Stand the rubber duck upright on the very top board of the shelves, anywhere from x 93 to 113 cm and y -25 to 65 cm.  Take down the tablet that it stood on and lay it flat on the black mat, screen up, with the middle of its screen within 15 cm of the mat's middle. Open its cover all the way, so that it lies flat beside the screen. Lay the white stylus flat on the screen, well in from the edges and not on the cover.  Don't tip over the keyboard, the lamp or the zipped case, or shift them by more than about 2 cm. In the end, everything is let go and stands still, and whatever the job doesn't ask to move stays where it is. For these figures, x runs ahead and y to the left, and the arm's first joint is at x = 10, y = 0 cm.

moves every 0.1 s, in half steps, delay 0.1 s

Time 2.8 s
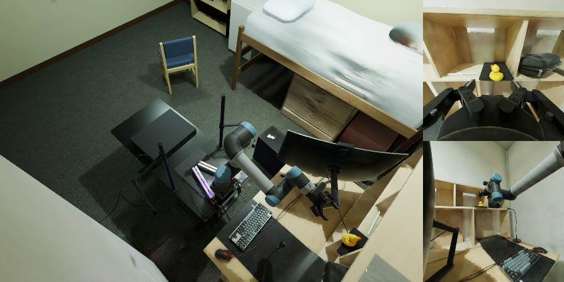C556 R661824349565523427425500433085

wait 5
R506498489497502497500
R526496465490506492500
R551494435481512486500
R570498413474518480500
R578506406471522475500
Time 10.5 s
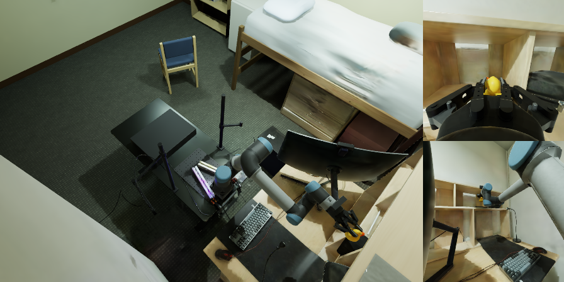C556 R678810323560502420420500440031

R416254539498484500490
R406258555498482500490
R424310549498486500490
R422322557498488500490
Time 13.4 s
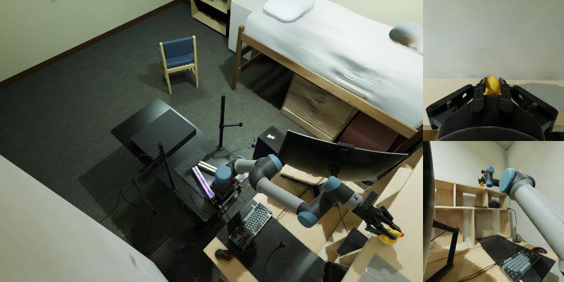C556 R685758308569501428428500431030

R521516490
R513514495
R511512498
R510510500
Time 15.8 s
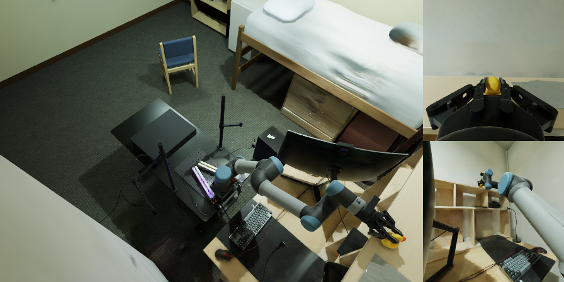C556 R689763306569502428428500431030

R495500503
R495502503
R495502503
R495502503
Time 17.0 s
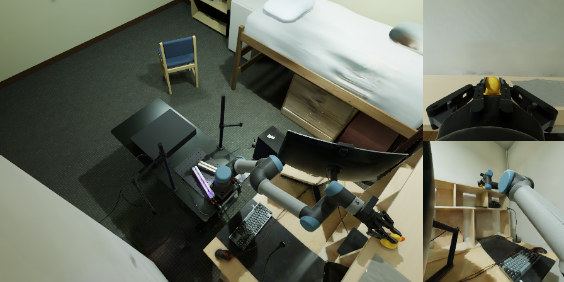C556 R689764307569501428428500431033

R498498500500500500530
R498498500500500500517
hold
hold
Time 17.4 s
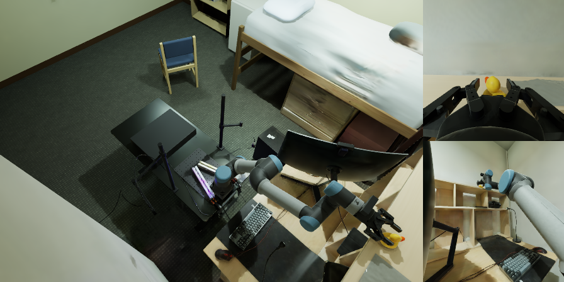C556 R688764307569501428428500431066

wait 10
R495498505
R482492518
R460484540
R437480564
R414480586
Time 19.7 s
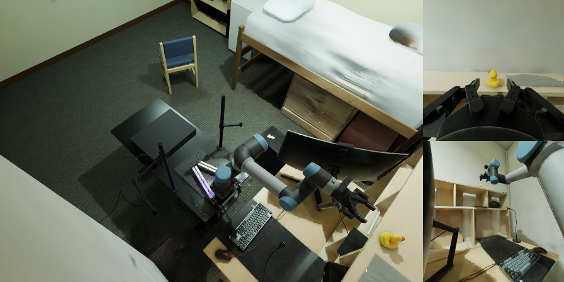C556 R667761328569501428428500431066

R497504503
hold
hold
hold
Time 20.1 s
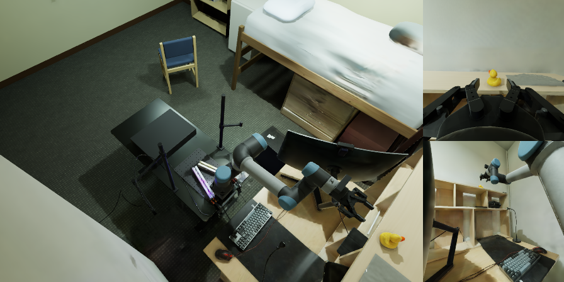C556 R667761329569501428428500431066

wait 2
R500502498
R503512497505500495500
R506528493511500488500
R511548488518500482500
R516570485526500473500
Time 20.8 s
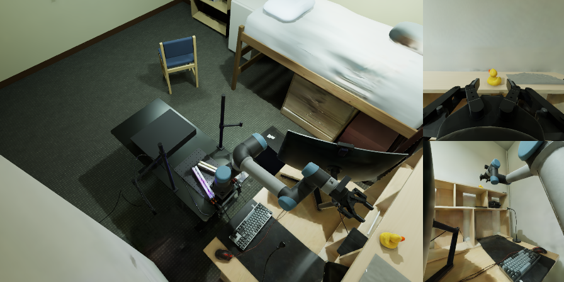C556 R667763329569501428428503431066

R518590483532500466500
R520610482540500460500
R522628484545502453500
R521644486550502448500
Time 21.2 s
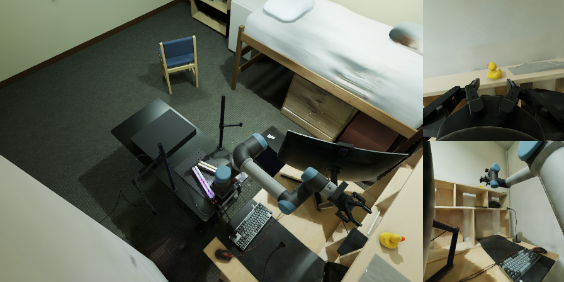C556 R668772327569500428429521432066

R520658492556502443500
R517668498558502439500
R512676503561500436500
R506680510564500434500
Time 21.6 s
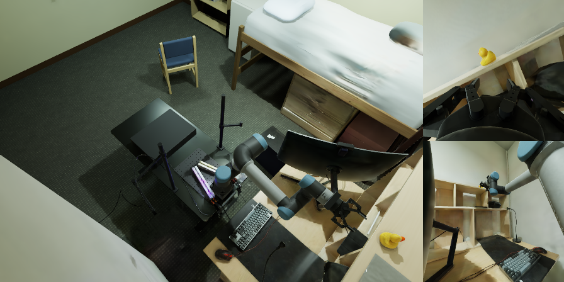C556 R670790326569500427437551441066

R500680518564500434500
R494678525564500434500
R489674532563502436500
R486666538561502438500
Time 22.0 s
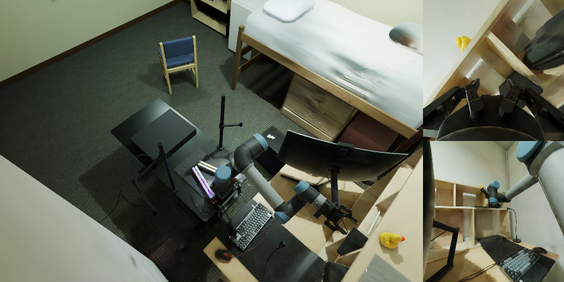C556 R670810327569500427456579458066

R481656541558502439500
R478644542553502444500
R476630542548500447500
R476614542543500454500
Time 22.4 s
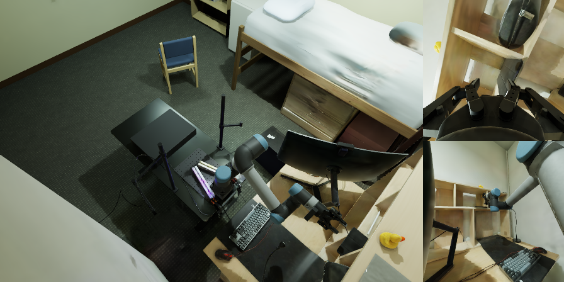C556 R667829332568500427478595480066

R479598538537500461500
R483578531529500470500
R489558524521500478500
R495540515513500487500
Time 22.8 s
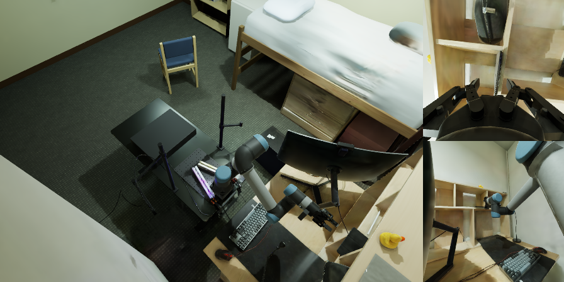C556 R664840336568500427495600495066

R498526510508500492500
R501516506505500495500
R503510503
R503508503
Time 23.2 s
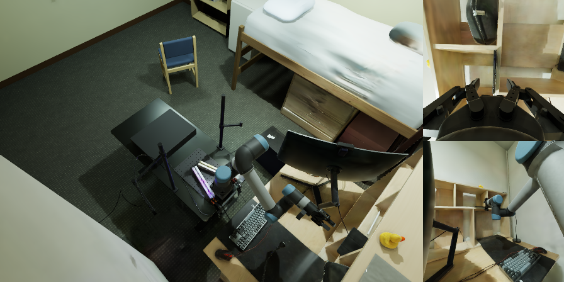C556 R663843337568499426500600499066

R504506501
R504506501
R504504501
hold
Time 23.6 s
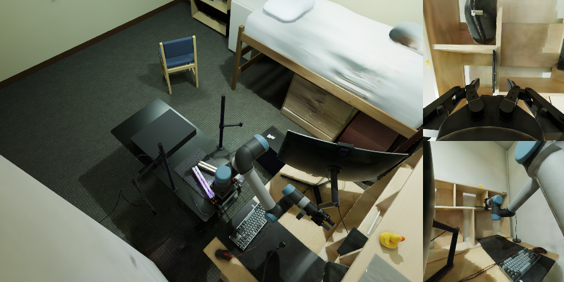C556 R664844338568500426500600500066

hold
hold
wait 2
R508498492500500502493
R516498483500500502493
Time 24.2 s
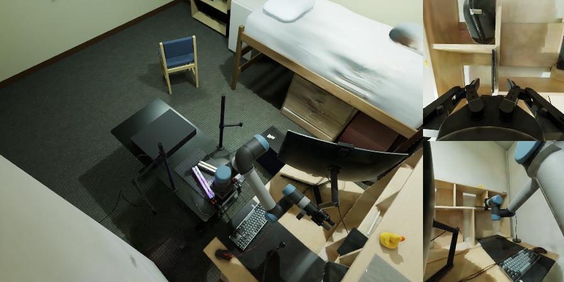C556 R664844338568500427500600500066

R516500483500500500493
R521500478500500500477
R524500475500500500483
R529500470500500500484
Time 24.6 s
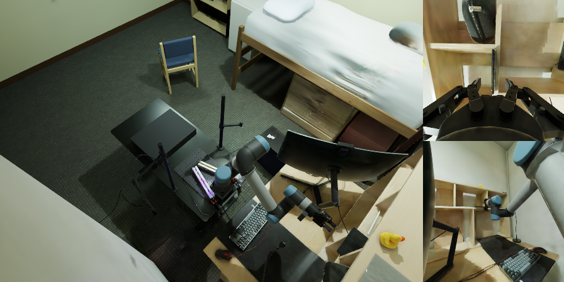C556 R666844336568500427500600500059

R532500468500500500484
R534502466
R529502471
R529502471500500500493
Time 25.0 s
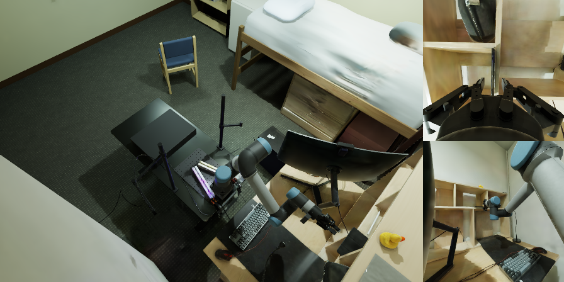C556 R669845332568500427500600500043

R529500471500500500493
R532500468500500500493
R532500468
R532500466
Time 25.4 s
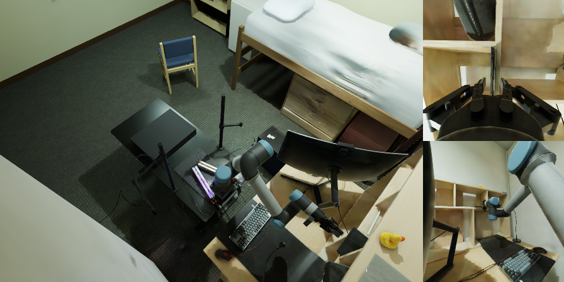C556 R673845329568500427500600500037

R532500464
R527500469
R524500475
R521500478
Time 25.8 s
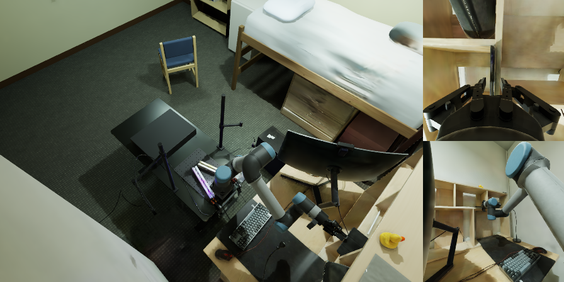C556 R677845325568500427500600500036

R514500485500500500464
R510500490500500500464
R505500495500500500464
R503500497
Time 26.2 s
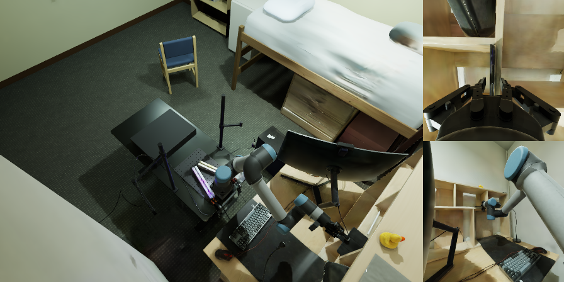C556 R678845323568500427500600500036

R502500498500500500475
R500504498500500500487
R500504498500500500487
R500504498500500500487
R500504498
R500504498
R500504498
R500504498
R500500500
R500494500
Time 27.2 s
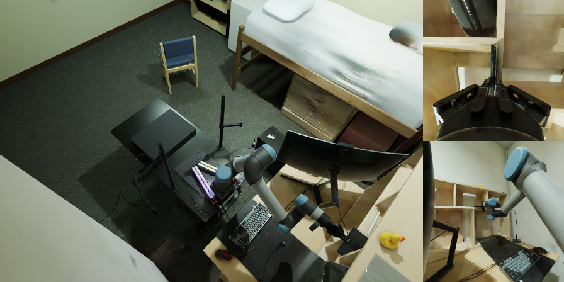C556 R679844322568500427500600500013

R499484504
R498472510
R498470510
R496468518
R497468522
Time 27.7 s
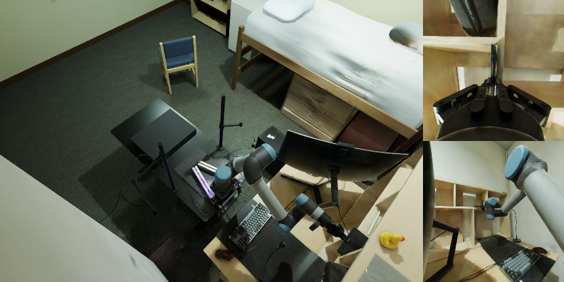C556 R679843323568501426500600501013

R496468526
R496470528
R496472528
R496472526
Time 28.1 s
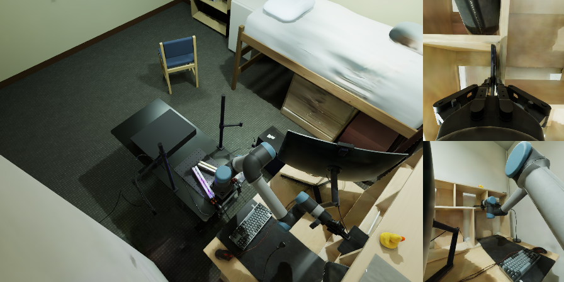C556 R679842325568501426499600501013

R497474524
R495474521
R495476521
R496476520
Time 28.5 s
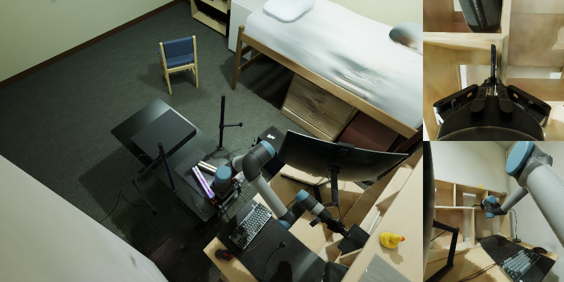C556 R679840327568501427499600501013

R496478518
R496478518
R495480515
R495480515
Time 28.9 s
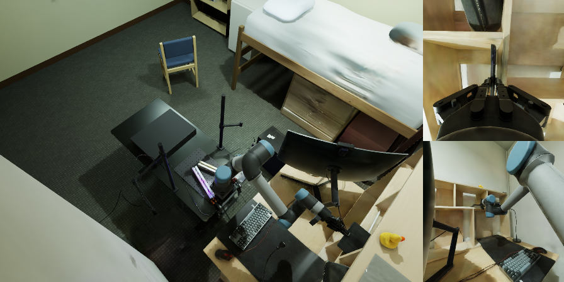C556 R679840329568501427499600501013

R495480515
R495480513
R495480513
R495480513
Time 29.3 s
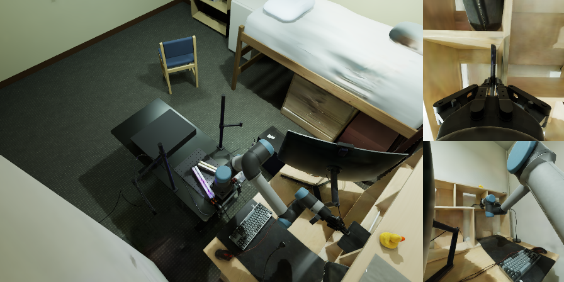C556 R679839330568501427499600501013

R495482513
R495482513
R495482513
R495482513
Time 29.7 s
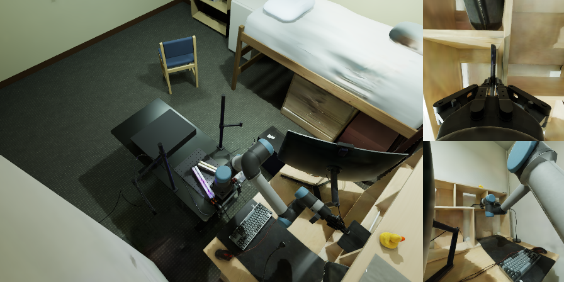C556 R679839331568501427499600501013

R495480513
R495480513
R495482511
R496482509
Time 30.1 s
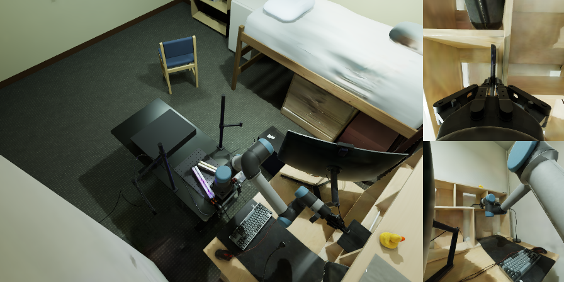C556 R679838332568501427499600501013

R496484507
R494484507
R495484505
R495484505
R497488503
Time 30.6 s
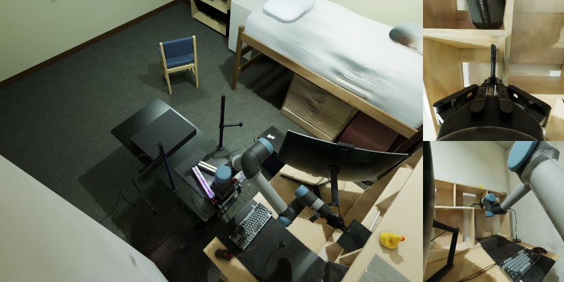C556 R679838332568501427499600501013

R498492502
R500496502
hold
hold
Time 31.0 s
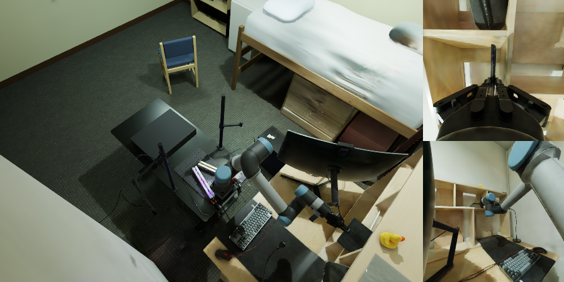C556 R678836333568500427500600500013

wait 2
R489498506
R454486525
R406474555500498500490
R353464593500496500490
R308466630500494500490
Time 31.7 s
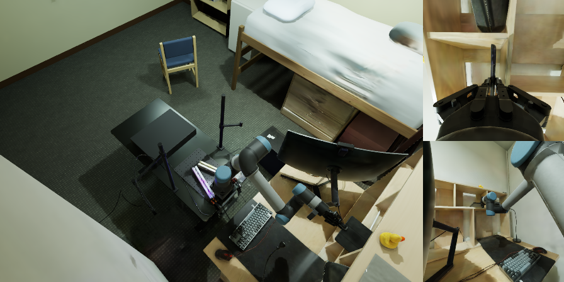C556 R674835336568500427500600500013

R280478665500492500490
R325490636500494500490
R326510648500494500490
R340528649
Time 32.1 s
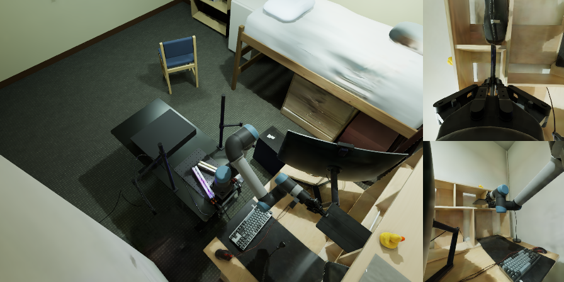C556 R651831353570500429500600500013

R351540646500494500490
R381540623
R418534584
R452524551
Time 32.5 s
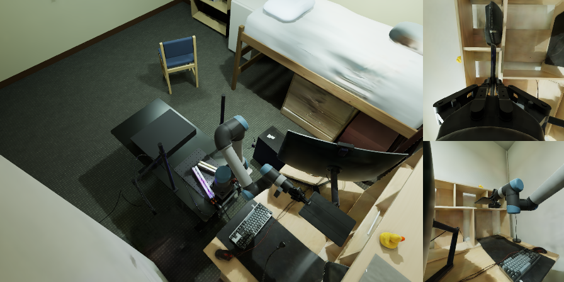C556 R633834370572500430500600500013

R476514525
R488508510
R495504503
R496504499
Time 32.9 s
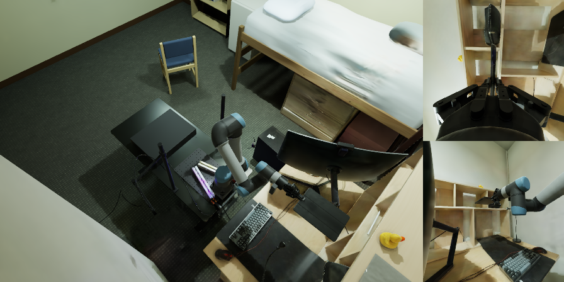C556 R629836375572499431500600500013

R498502498
hold
hold
R503516486501500504490
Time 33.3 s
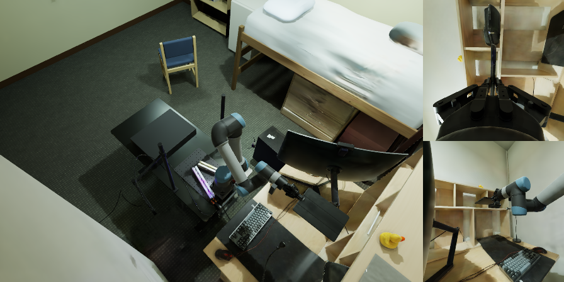C556 R628836375572500431500600500013

R506558454504502511490
R506622407510502521490
R496698358516504530490
R494676376514502528490
R475728353517502532490
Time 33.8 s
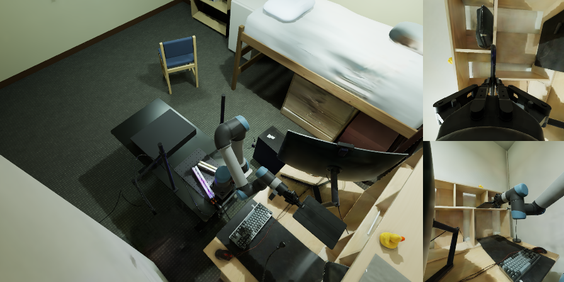C556 R629848365571507430493600503013

R476676392513500523490
R454728373519500527490
R461676407516500520490
R437726394522500523490
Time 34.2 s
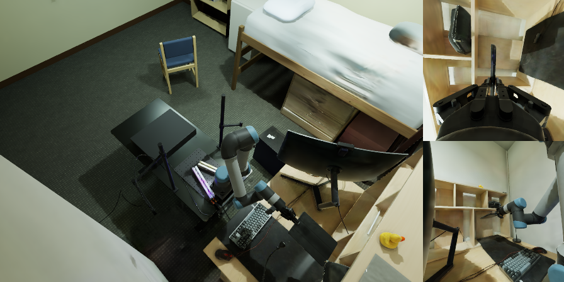C556 R626873350569520431482598510013

R414762397527498524490
R425716420522498519490
R409732431525498516490
R405722448526498512490
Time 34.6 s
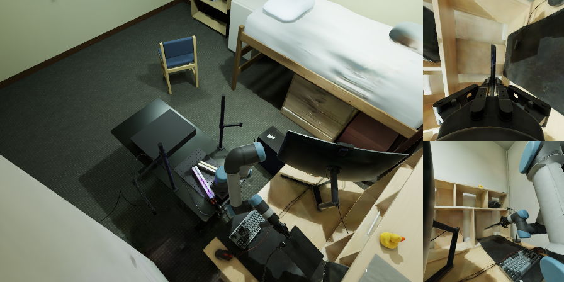C556 R617900338567533433473594519013

R408706463525498509490
R423666477519498506490
R447612488514498503490
R468568495508498502490
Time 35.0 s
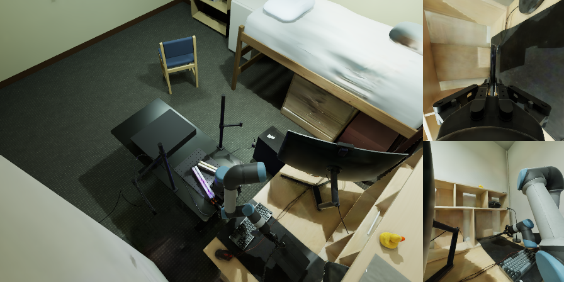C556 R607924332566542437469591528013

R484536499
R494518501
R498510502
R502506502
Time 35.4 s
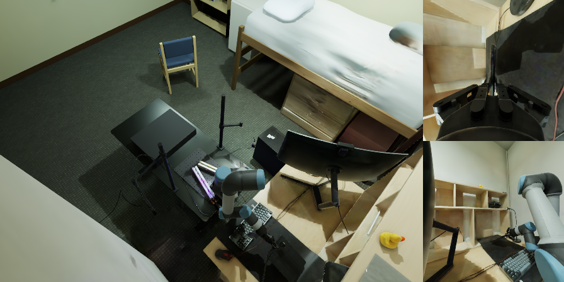C556 R604930332566544439468590530013

R502504502
hold
hold
hold
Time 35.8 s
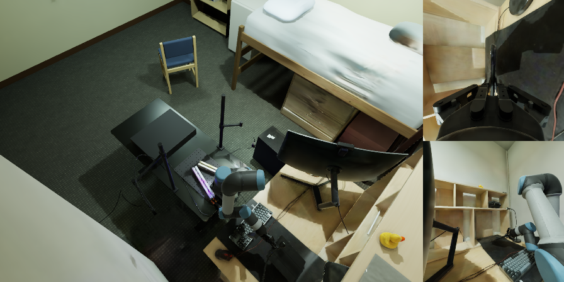C556 R604931332566544439468590530013

R502502500
R502506500
R502514500
R500524500
R500530500
R500534498
R500530498
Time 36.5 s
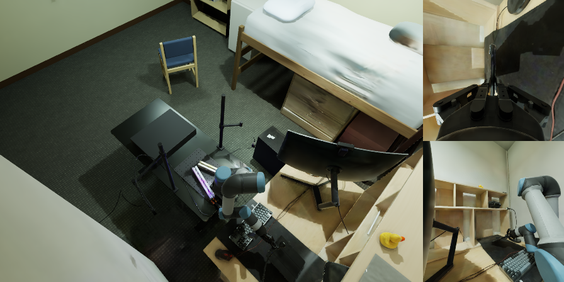C556 R604933332566544439468590530013

R500524498
R500516498500502500514
R500508498500502500507
R500504498500500500507
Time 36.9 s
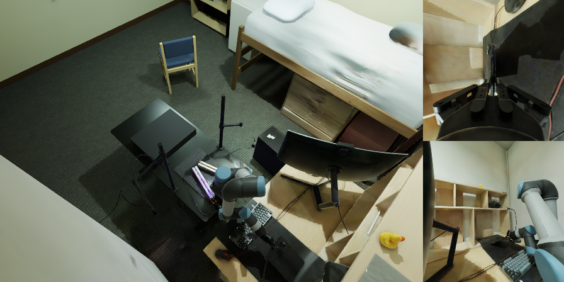C556 R604936332566544439468590530013

R500500498500500500507
hold
hold
hold
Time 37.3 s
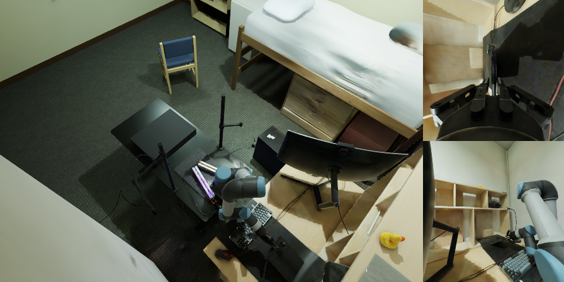C556 R604937332566544439468590530020

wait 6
R498504502502500502500
R498510502503500505500
R495522503508500510512
R495534505512500513512
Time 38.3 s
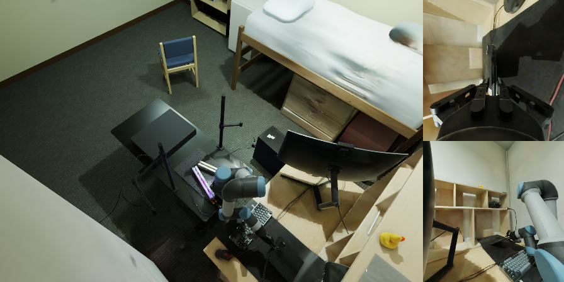C556 R604937332566545439468590530020

R494536507513500515512
R494542509515500516519
R494544509517500518509
R494546509518500518507
